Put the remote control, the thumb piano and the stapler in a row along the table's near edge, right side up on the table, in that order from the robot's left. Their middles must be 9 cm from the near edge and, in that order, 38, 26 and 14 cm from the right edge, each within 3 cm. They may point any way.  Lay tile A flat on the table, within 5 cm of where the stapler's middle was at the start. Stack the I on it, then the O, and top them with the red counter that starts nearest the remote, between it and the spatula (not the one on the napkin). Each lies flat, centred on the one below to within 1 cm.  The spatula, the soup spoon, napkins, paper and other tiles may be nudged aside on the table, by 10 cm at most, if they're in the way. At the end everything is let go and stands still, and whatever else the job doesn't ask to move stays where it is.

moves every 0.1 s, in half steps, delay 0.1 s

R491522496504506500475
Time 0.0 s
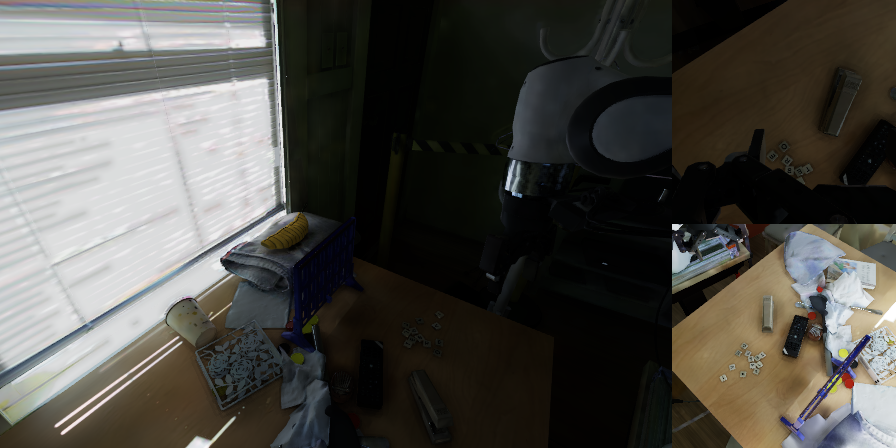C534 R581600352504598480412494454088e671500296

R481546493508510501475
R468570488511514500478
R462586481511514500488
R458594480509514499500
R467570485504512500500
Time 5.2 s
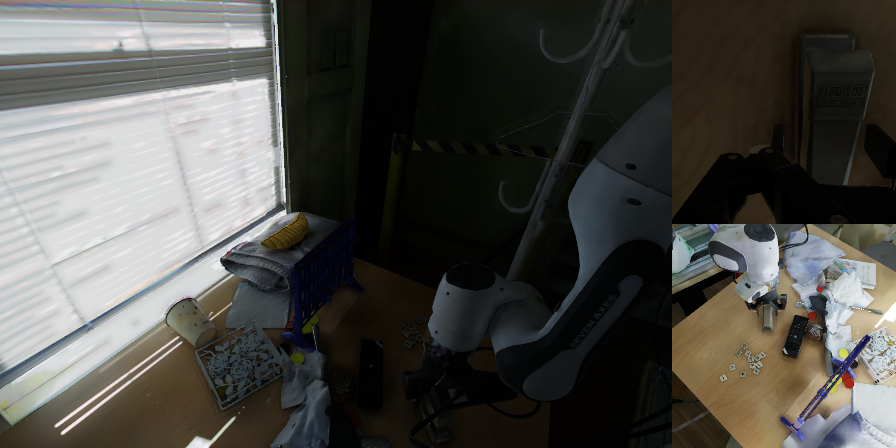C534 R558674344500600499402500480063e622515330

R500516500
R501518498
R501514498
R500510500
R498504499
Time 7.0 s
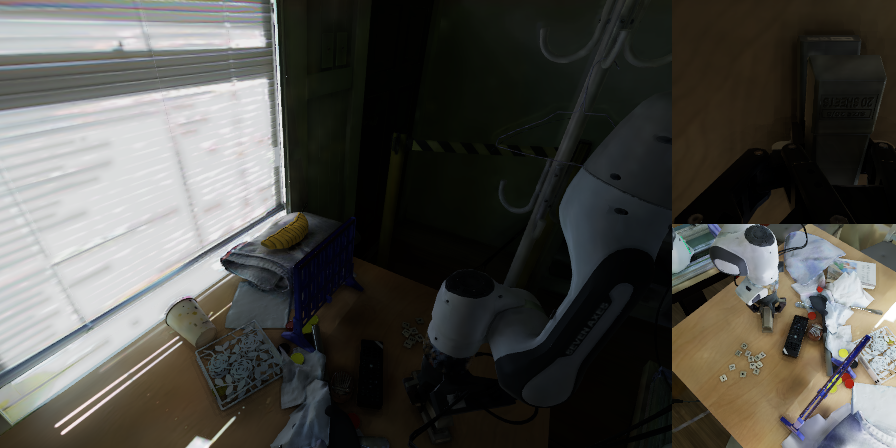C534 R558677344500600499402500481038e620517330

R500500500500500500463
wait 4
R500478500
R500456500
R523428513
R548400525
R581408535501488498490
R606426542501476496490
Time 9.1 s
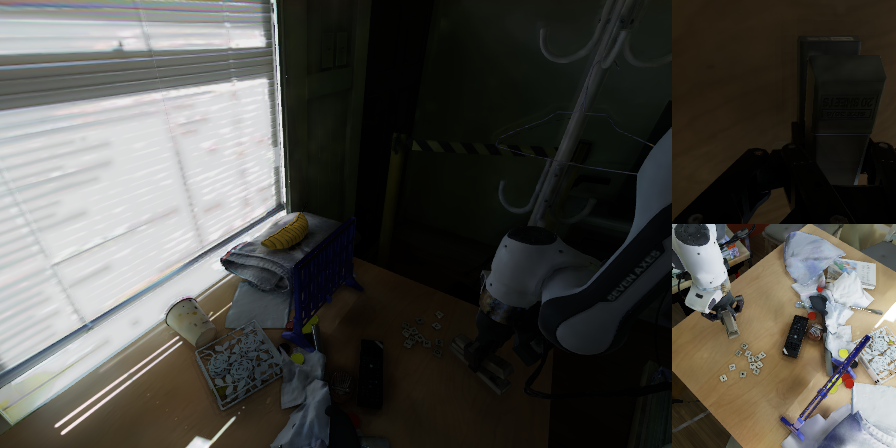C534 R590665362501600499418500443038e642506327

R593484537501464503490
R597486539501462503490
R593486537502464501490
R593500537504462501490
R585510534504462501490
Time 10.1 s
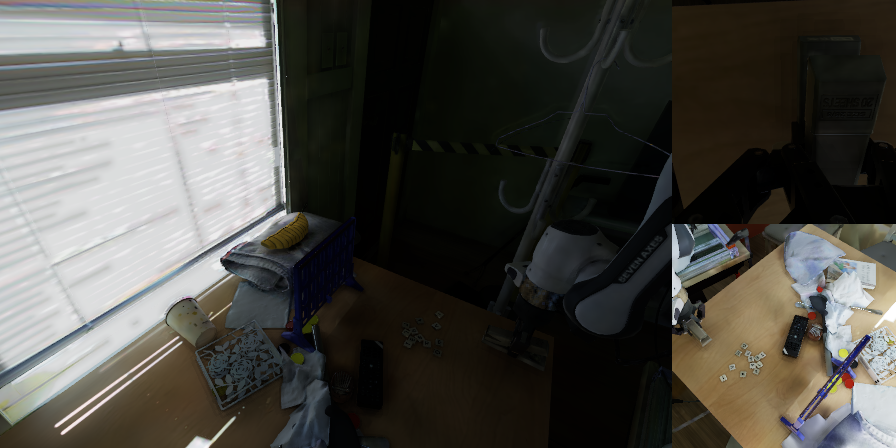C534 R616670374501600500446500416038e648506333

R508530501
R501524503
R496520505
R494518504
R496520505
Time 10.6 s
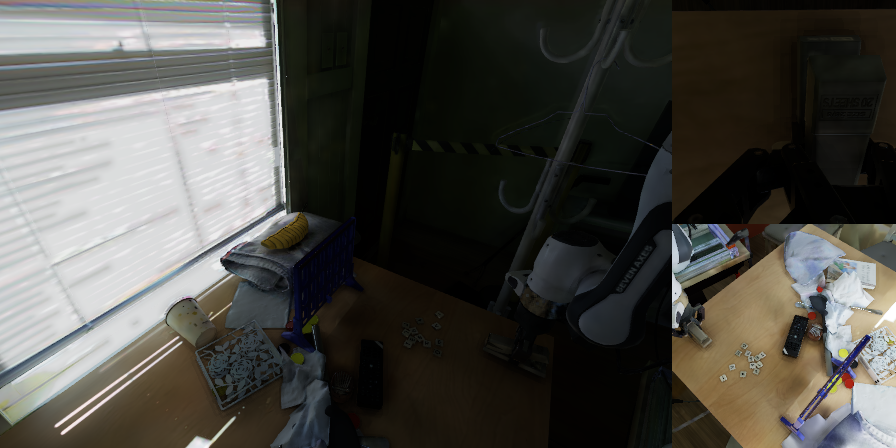C534 R617675374501600499448500415038e645509339

R496518505
R497512503
R497506503
R497502503
R497502503
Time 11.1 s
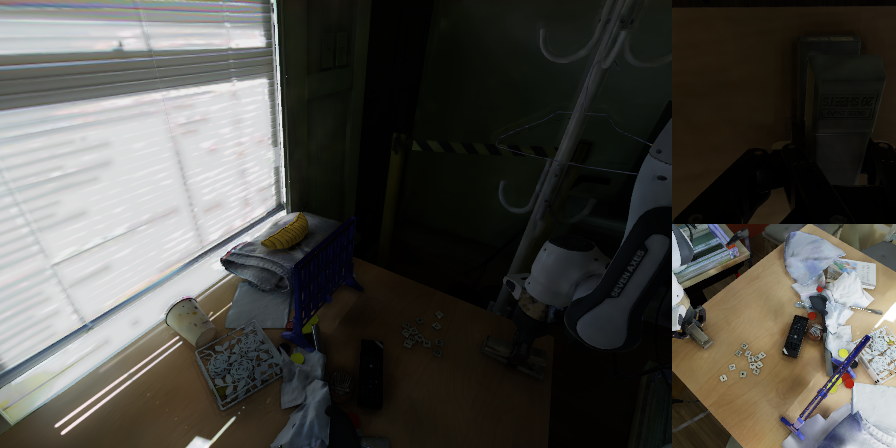C534 R617677374501600499448500415038e643511341

R497502503
R497502503
R497502503
R497502503
hold
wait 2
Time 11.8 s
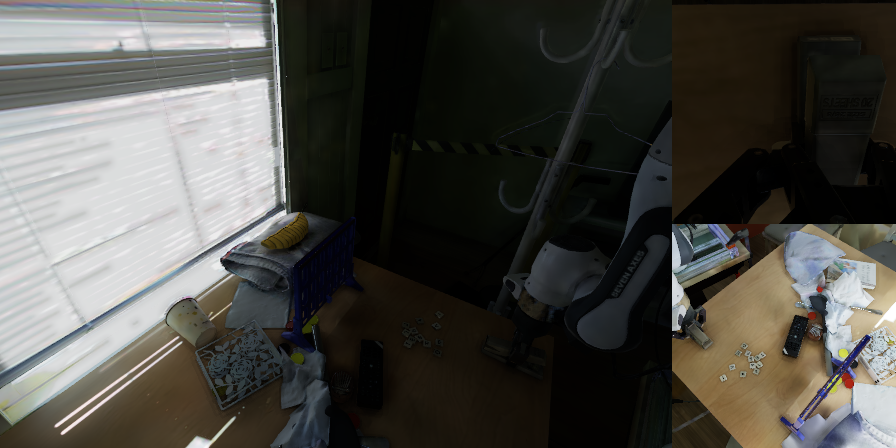C534 R617677375500600500448500415038e643511341

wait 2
R500500500500500500540
R500498500500500500540
R500480500500500500540
R503460499498500499532
R503416497498500499522
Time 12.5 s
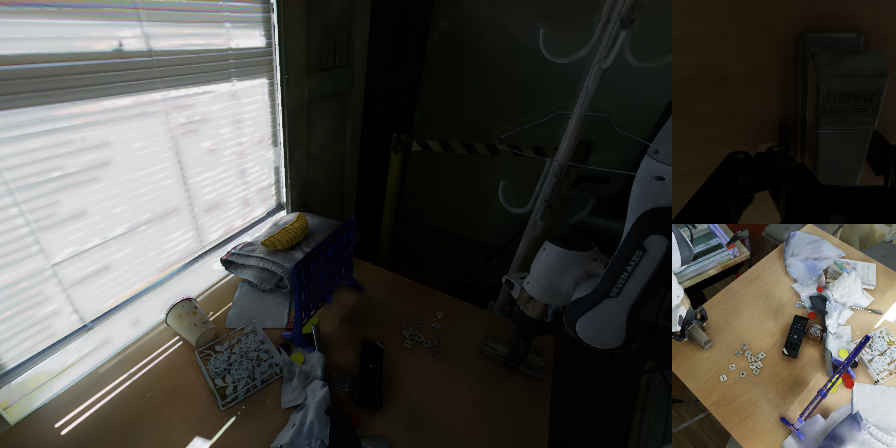C534 R616677375500600500448500415060e643510340

R510374495499502497513
R488356493500514496500
R468356484502524494500
R447398470502530494500
R436440465500532496500
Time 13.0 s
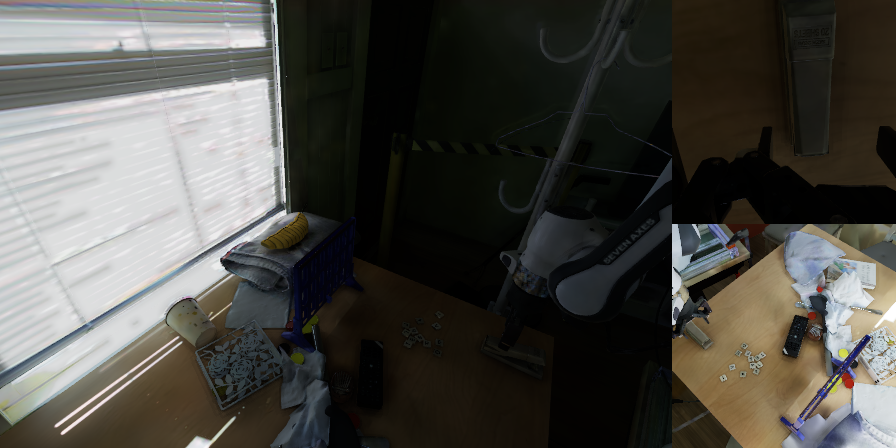C534 R608660377498600500441499419078e650503326

R430478465497534497500
R447496470495528496500
R443506474493528495500
R436510478494530493500
R423510477494532493500
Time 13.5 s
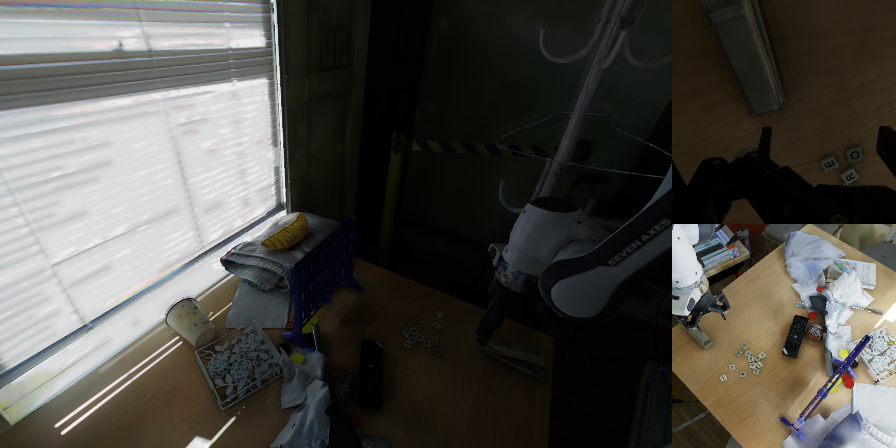C534 R593655373497600503425500434078e648502321

R437510480494526493500
R435510480493526495500
R432510483494528493500
R423508482494530493500
R438506483494524493500
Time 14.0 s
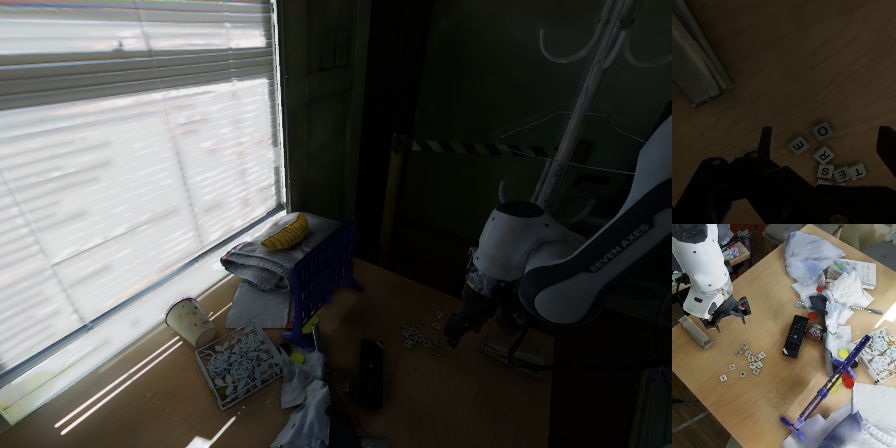C534 R579657371497600502415498447078e644505328

R437508485495526492500
R436508489495528492500
R427508490496532492500
R441506491496524492500
R438508489497526490500
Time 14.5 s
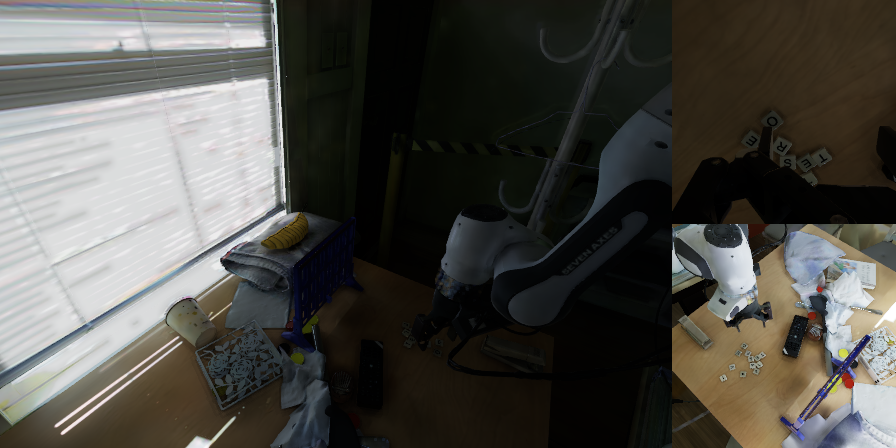C534 R561659368496600501406497466078e636510334

R435508491497528490500
R424506491499530491500
R439504492498524493500
R436504493498524493500
R436504495499526491500
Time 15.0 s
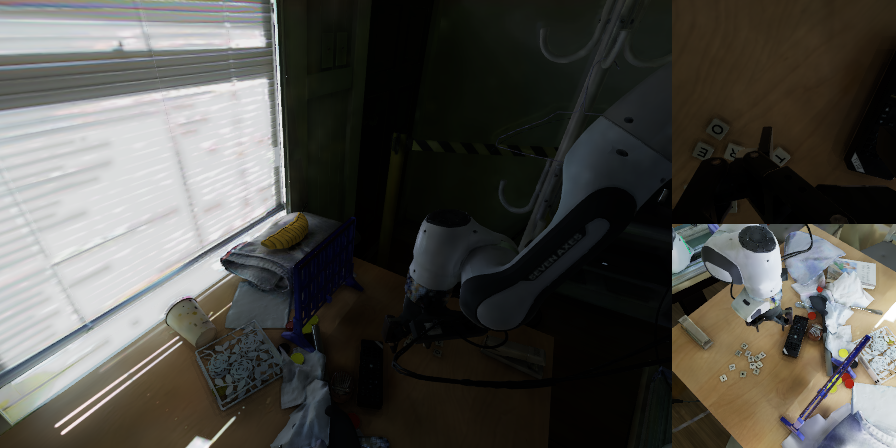C534 R548661366496600500402497481078e629514337

R434502494499528491500
R436502493499524491500
R445500492499522491500
R459498495498520493500
R468496499498518493500
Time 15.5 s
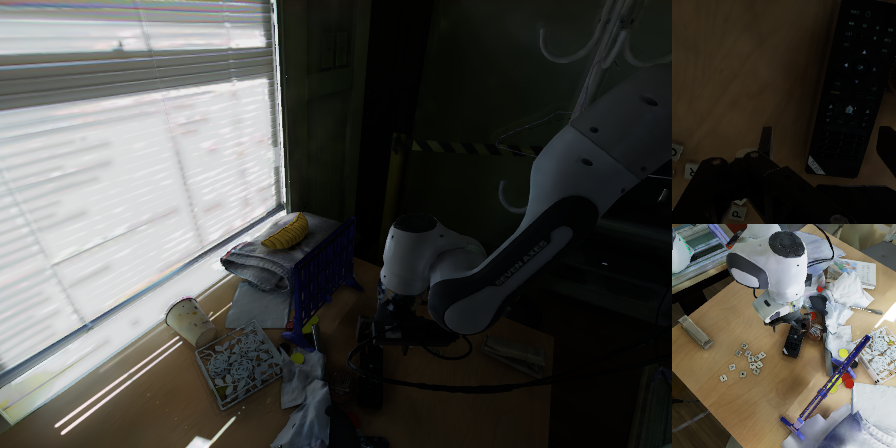C534 R535663365497600500400497497078e621520338

R477494500498516493500
R484492498498512493500
R487490495498510493500
R489488494498510493500
R489488494498510493500
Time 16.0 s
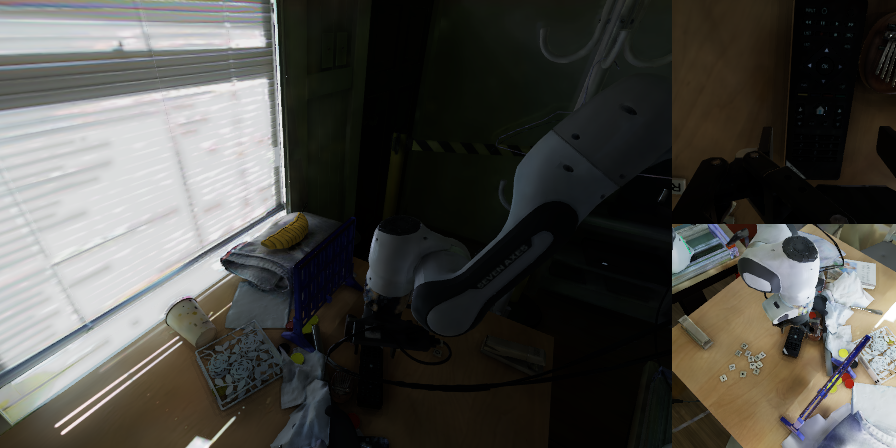C534 R529664365497600500400497507078e617523339

R491488495498510493500
R496486494498506493500
R502486494498504493500
R507484494498502493500
R510484495496500492500
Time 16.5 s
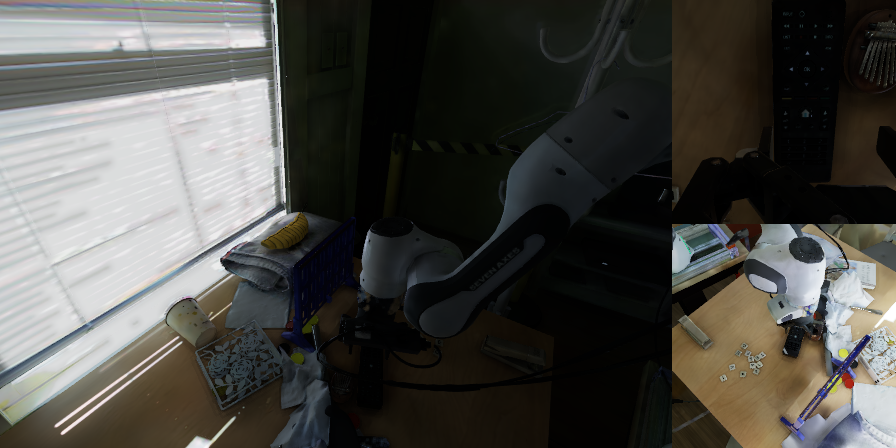C534 R526665365497600501401497511078e616525339

R511484493496500492500
R511484493498500493500
R507484492498500495500
R507486492
R507488494
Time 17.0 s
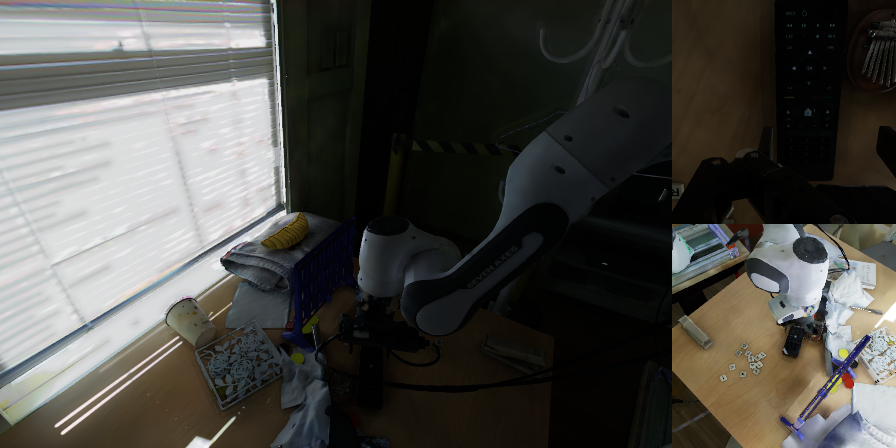C534 R527664365499600500401499512078e615525339

R506490496
R505492498
R506496500
R506500500
R507502498
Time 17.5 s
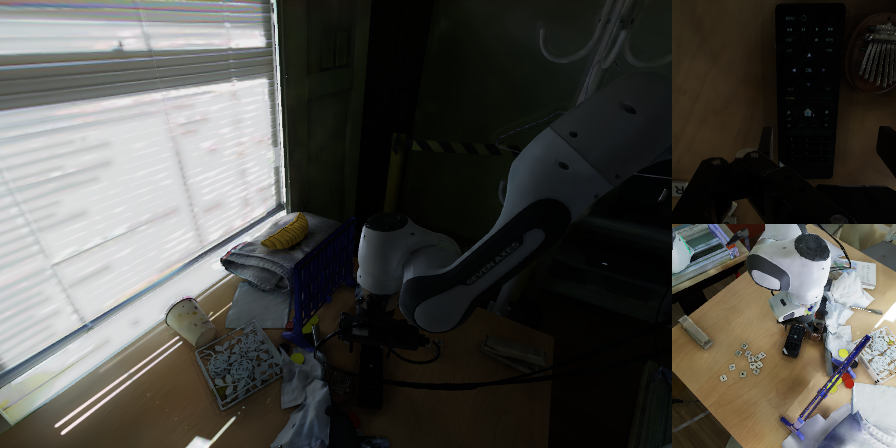C534 R527662364500600500401500512078e616524338

R507502498
R504502500
hold
hold
hold
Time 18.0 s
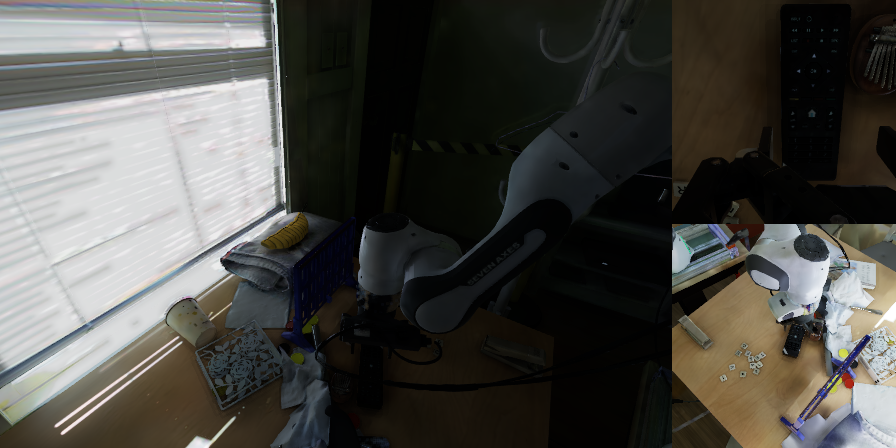C534 R528663364501600500401501511078e616524338

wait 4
R496524505
R495544507
R493546508
R490556505
R486558503
R484556503
R482552504
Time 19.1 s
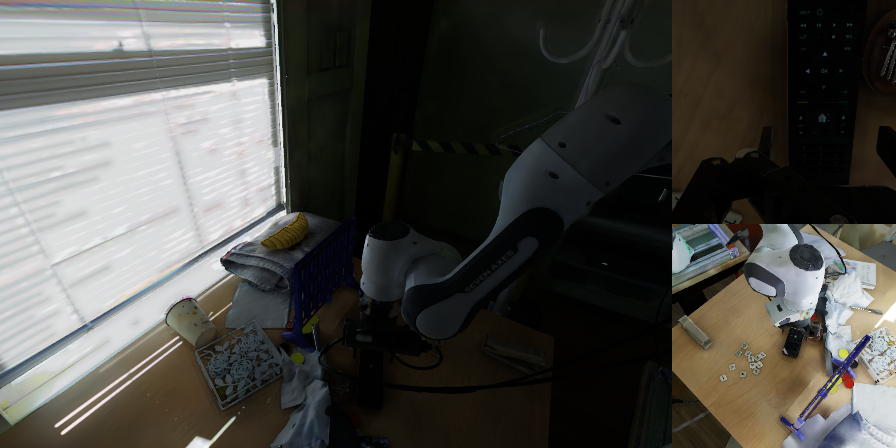C534 R529668364501600499401501512078e614526339

R481538506
R483532506
R485530507
R487530506
R490532505
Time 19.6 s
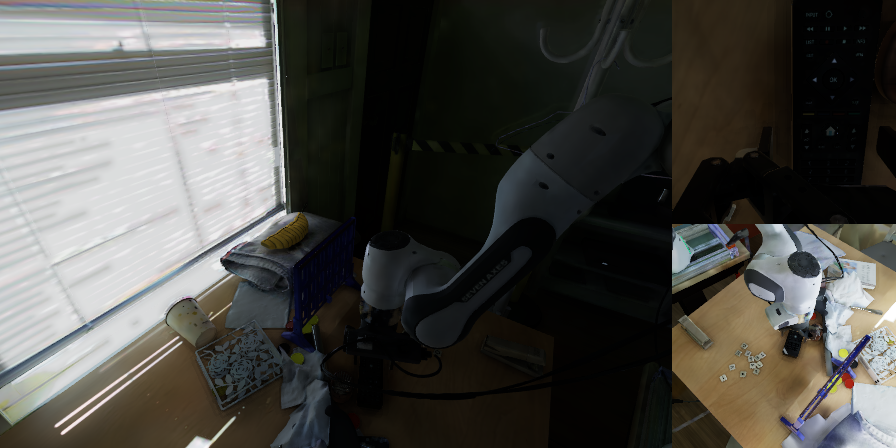C534 R530673364500600498401501512078e613528340

R490534503
R490530503
R490526503
R490520505
R488516504
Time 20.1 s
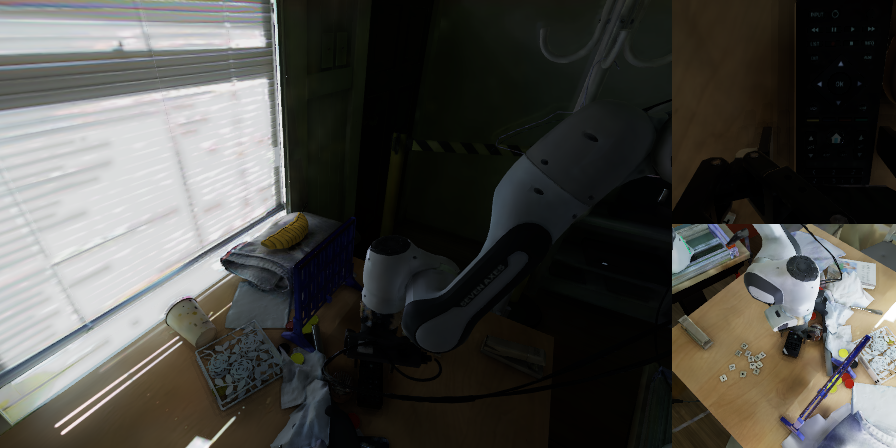C534 R530675364500600498401501512078e612529341

R488516504
R488516504
R490514505
R490512503
R490506505
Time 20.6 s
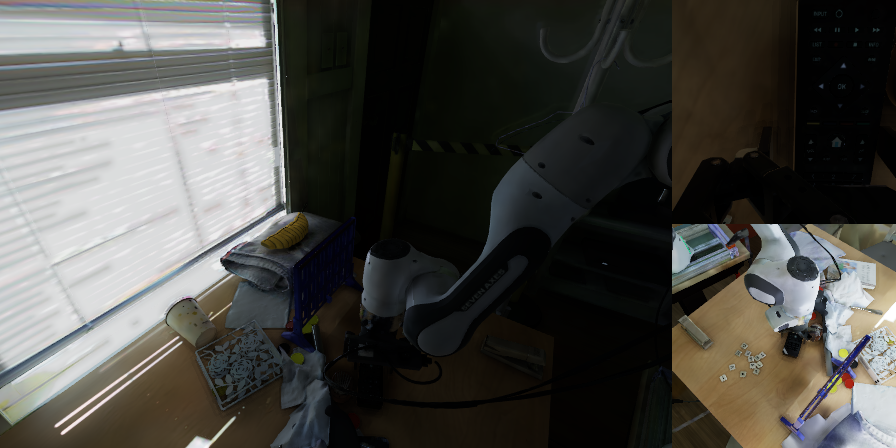C534 R530677364500600499401500511078e611530341

R492502504
R494500504
hold
hold
hold
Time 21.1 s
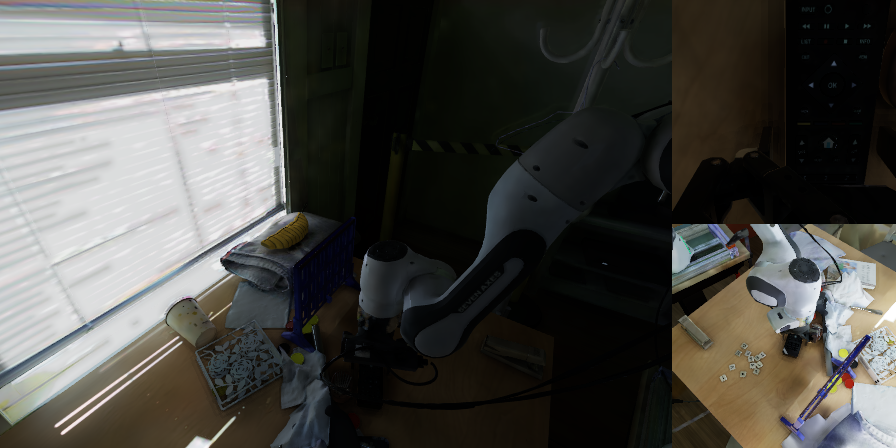C534 R529678364500600500401500511078e610531341

R503498497
R503498497
R503498497
R503498499
R504498500
R504498500
R504498500
R504498500
R504498500
R504498500
R504498500
R504498500
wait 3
R502498501500500500460
R500498500500500500460
R500498500500500500460
R501498498500500500460
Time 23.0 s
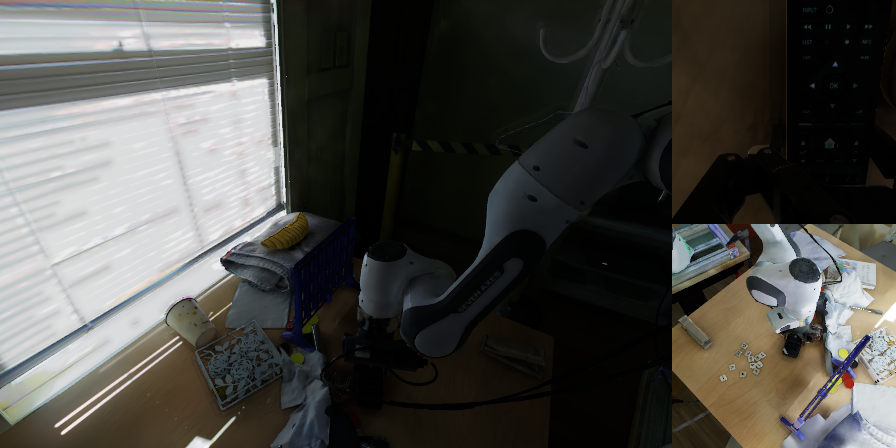C534 R529678364500600500401500511060e610531341

R500498500500500500460
R500498500500500500460
R500498500500500500460
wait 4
R500474500
R500452500
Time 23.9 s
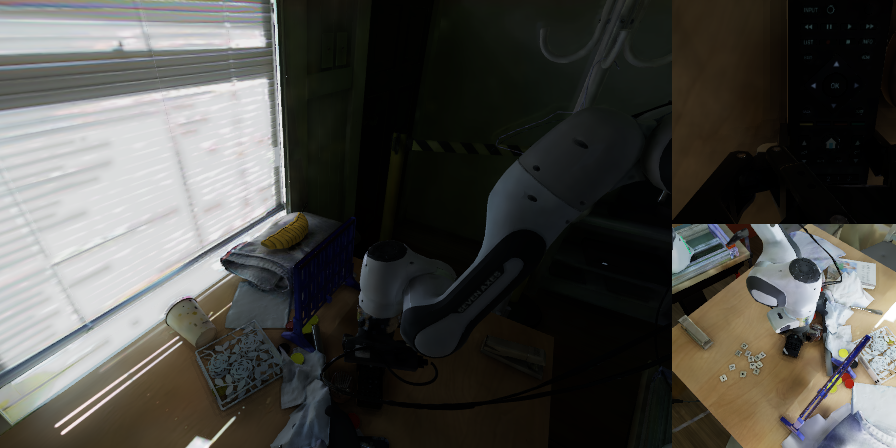C534 R529678364500600500401500511055e611531341

R521420484
R543398465
R566414444497486501490
R586438432496470500490
R572466446496472500490
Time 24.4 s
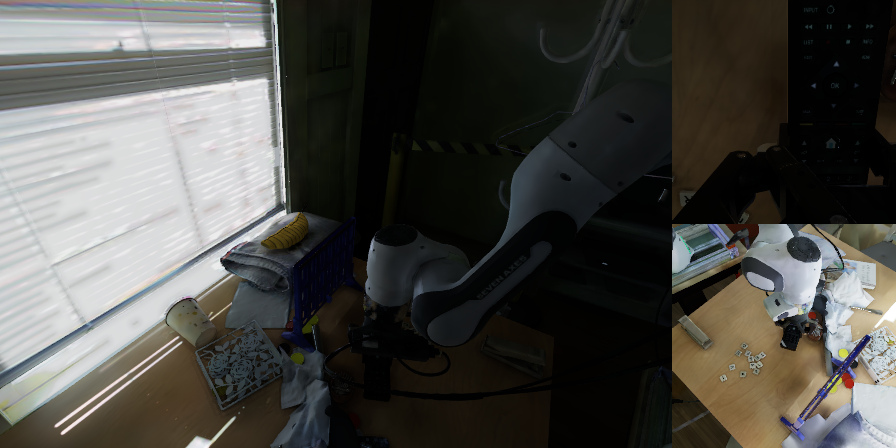C534 R533666362501600502400501508055e616523337

R573486448495464502490
R569494447496458505490
R550498459495466507490
R553496456497462507490
R556492453497456507490
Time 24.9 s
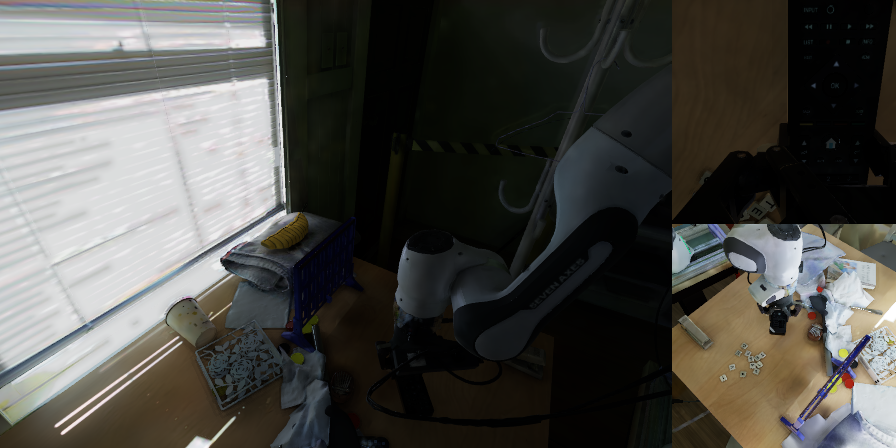C534 R546664352504600500401504487055e624515332

R541492464499464508490
R550490459499460508490
R555490457499454508490
R543490465499462508490
R550490463499460508490
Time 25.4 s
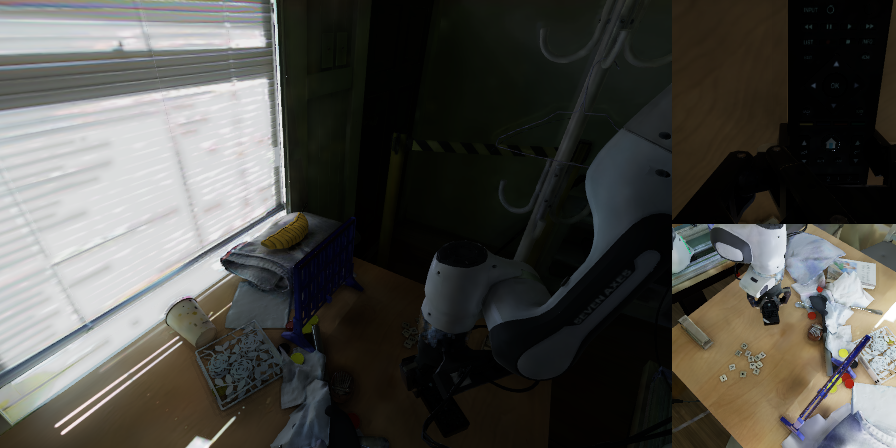C534 R557664344504600499407503464055e629511328

R554490458501454509490
R541490466501464509490
R548490463501460509490
R552488458501454509490
R540490468501464509490
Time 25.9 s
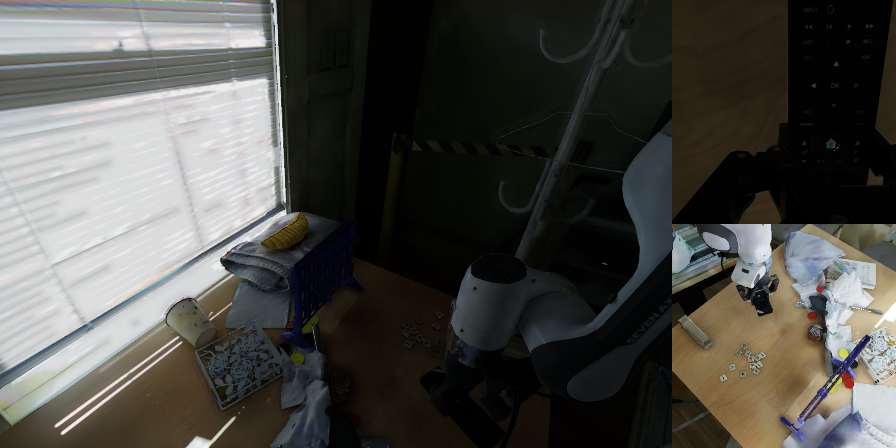C534 R567664337504600499418503443055e634507324

R546492464499462508490
R552496460499456508490
R538496467499466508490
R541510466499462508490
R535518468501460509490
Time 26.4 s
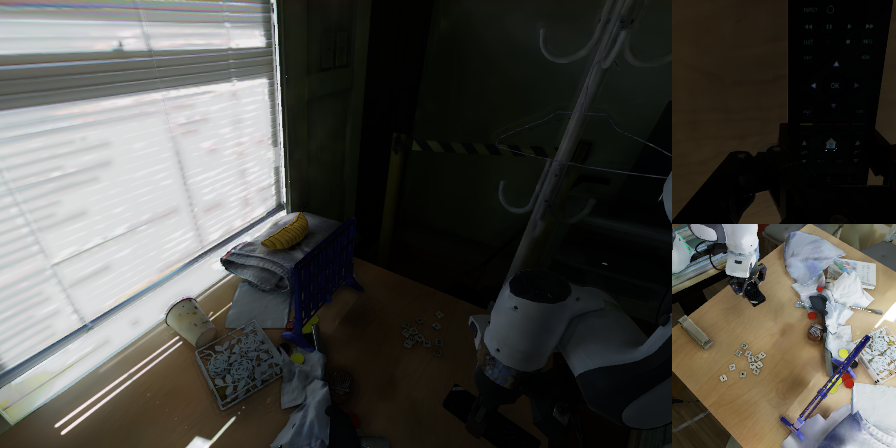C534 R579665329504600500435503424055e638505319

R527520474499464508490
R513532482499476508490
R496538488496486509490
R485542488496494509490
R483546483493498508490
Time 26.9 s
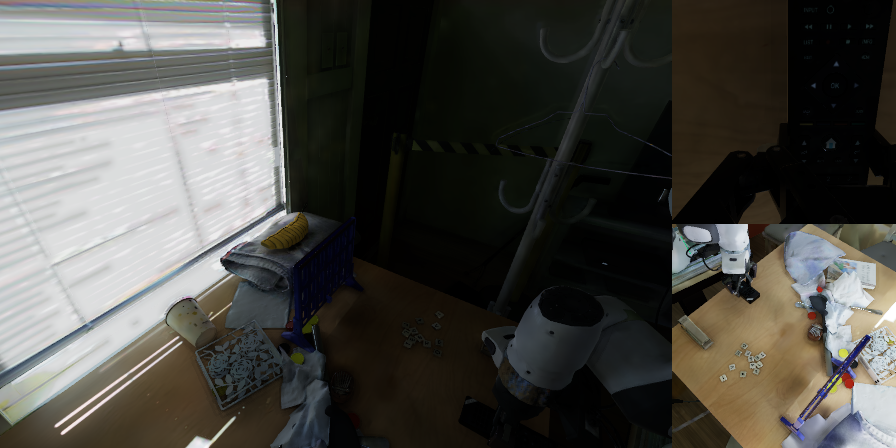C534 R586669327503600503447504415055e637505321

R477540483493498506490
R471536485493500506490
R468532488495500507490
R470530489495500507490
R472530489495498507490
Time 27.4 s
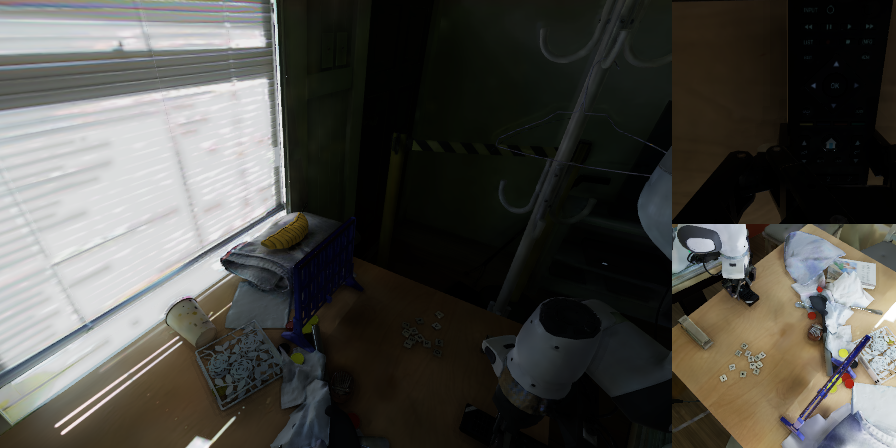C534 R586674327503600502447503415055e632508324

R473530488495498507490
R474524488496498505490
R474518488494500504490e471520519
R474514488493500506490e480516518
R476510491495500507490
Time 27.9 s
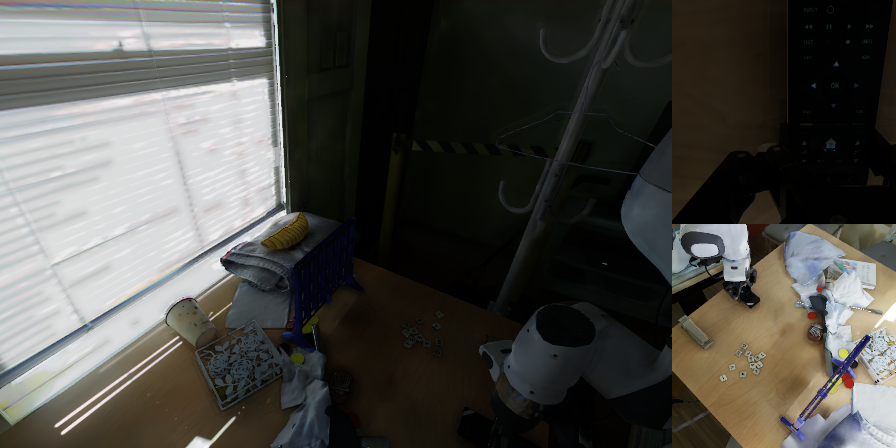C534 R586677327503600502447503415055e628510325

R476510489495498507490
R478508490495498507490
R481508493494500504490
R489508496
R493506497
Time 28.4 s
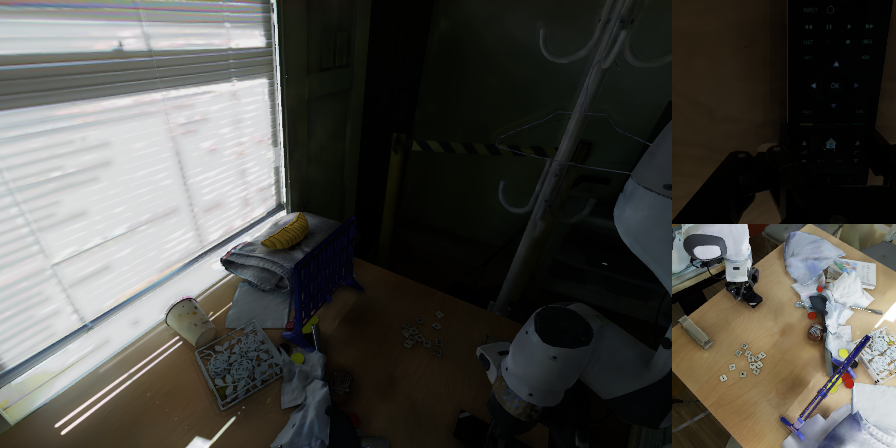C534 R584677326501600501448501415055e627511326

R497502497
hold
hold
hold
hold
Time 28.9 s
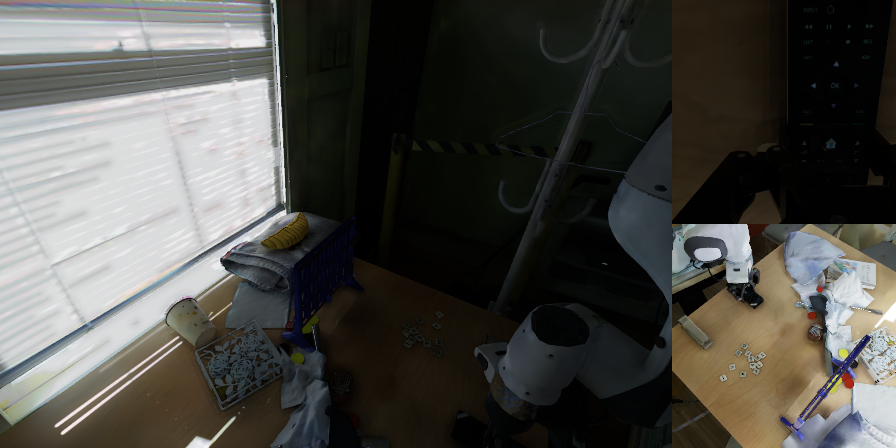C534 R583678325500600500447500415055e626512327

hold
hold
R502498501500500500531
R502496501501500498531
R502480501501500498531
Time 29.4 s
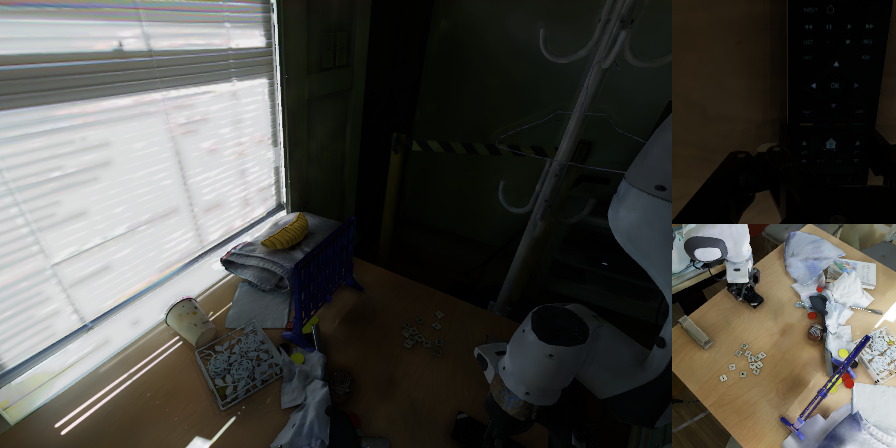C534 R583678325500600499448499415059e627512327

R504462501503500499523
R506424507503500499514
R512388513505500498505
R496390528508492496500e612434390
R482402542512482496500e585448404
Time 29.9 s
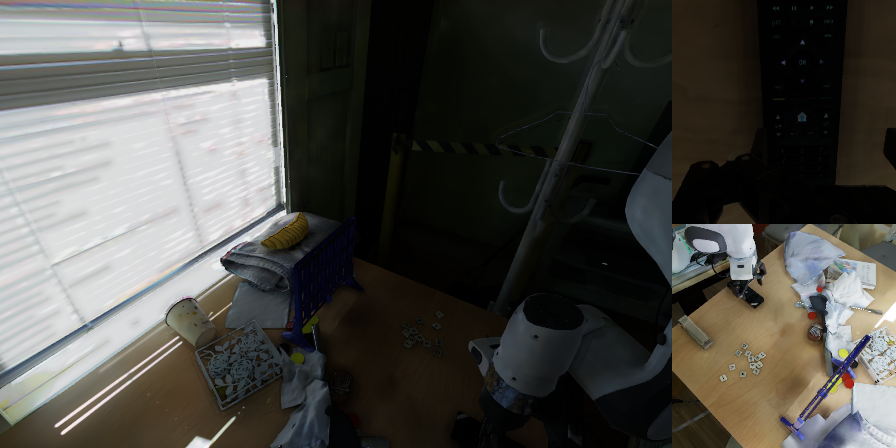C534 R577671323498600495447495415086e632509326

R470422546512476496500
R454452549510476495500
R439480548507478494500
R427496547502478494500
R445506537500482494500
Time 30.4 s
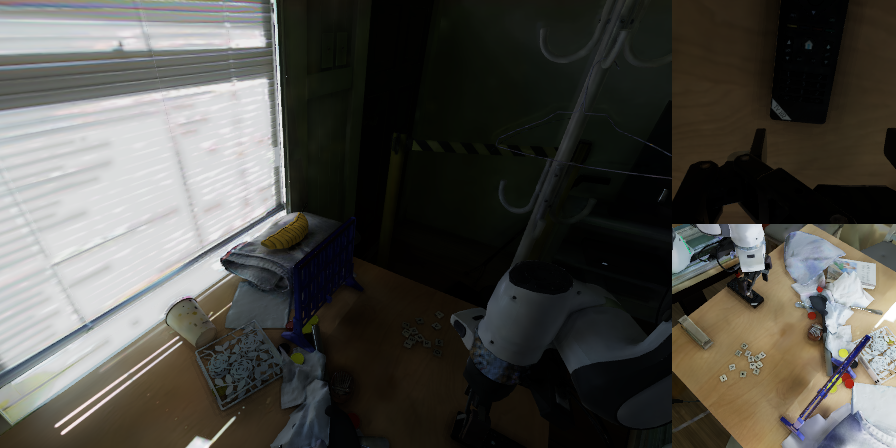C534 R568659329498600500460499408086e639504318

R441514538500482494500
R435516542500480494500
R423516546502478494500
R441514538502484494500
R437514538502482494500
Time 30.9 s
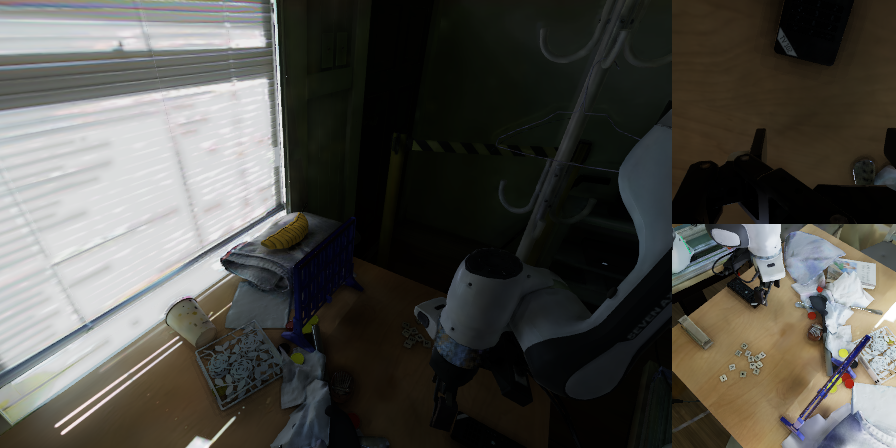C534 R555660335497600499471498404086e634509327

R433516537503480493500
R420514543505476493500
R436512534505482493500
R433514537505482493500
R429514540505480493500
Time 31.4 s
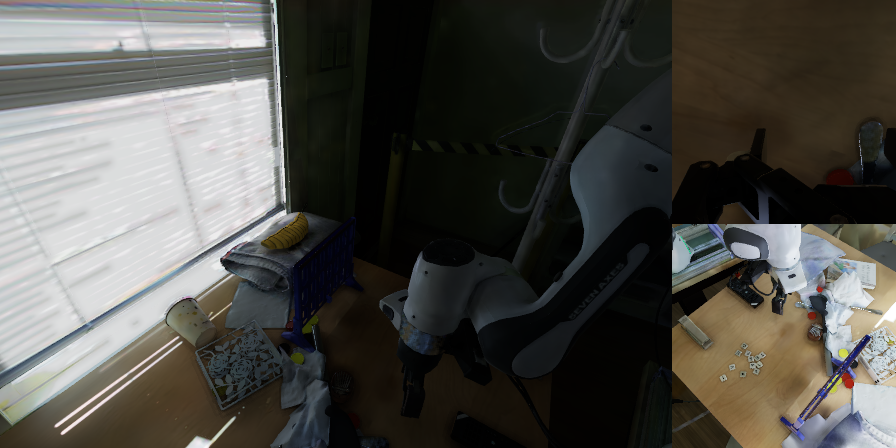C534 R542661340497600497483497402086e627515335

R418514546507476494500
R437512538507482494500
R434514539507482494500
R433516541507480494500
R431514542509480493500
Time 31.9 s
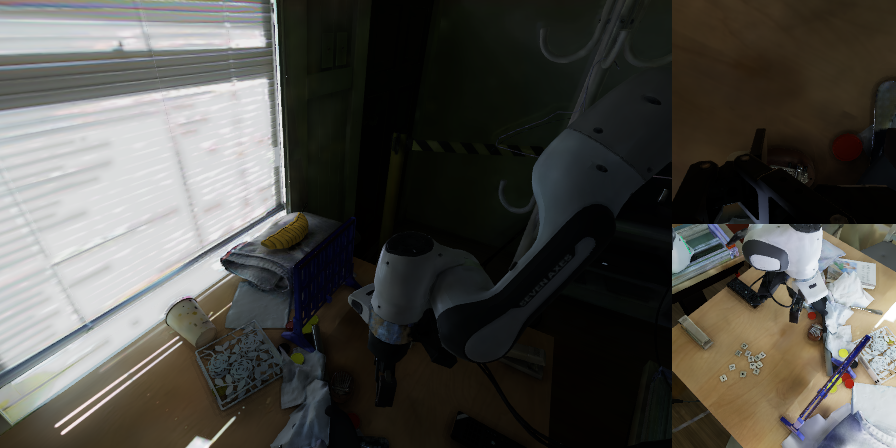C534 R529662345497600496494496400086e621521341

R433514541509482493500
R444512536509482493500
R452512531508484495500
R463510529508486495500
R470508527508488495500
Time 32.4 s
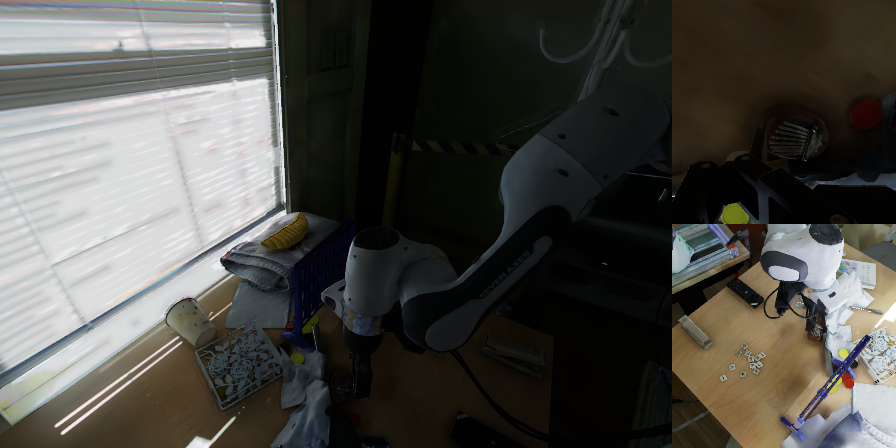C534 R518663349498600496504496400086e616528345

R477506526509490493500
R478504524511490493500
R481504523511490493500
R481504521511490493500
R484504520511492493500
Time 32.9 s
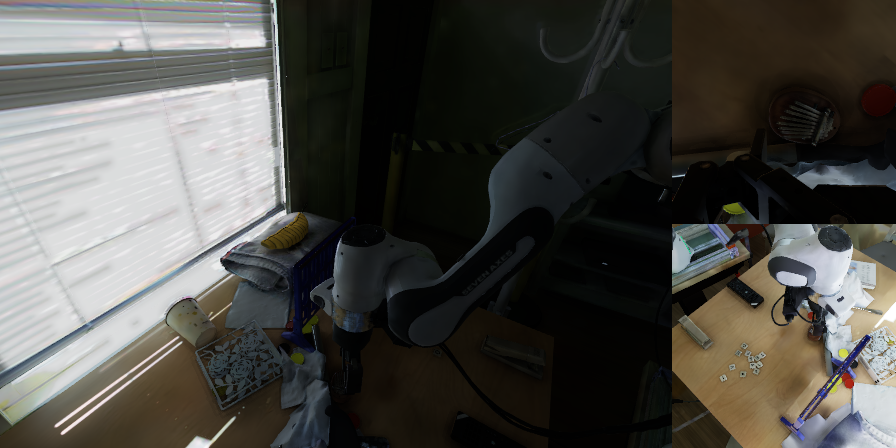C534 R514663351498600496510496401086e614532347

R490504520511494493500
R496504518510496495500
R500502517511496493500
R500502517511498493500
R501500515511498493500
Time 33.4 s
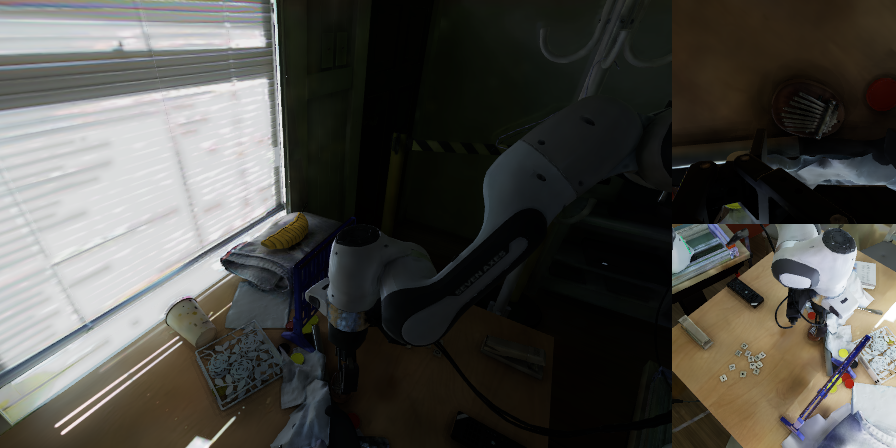C534 R512664351498600496512496401086e612533347

R501500515511498493500
R500500511508498495500
R500500506505500498500
R500500504
R503500503
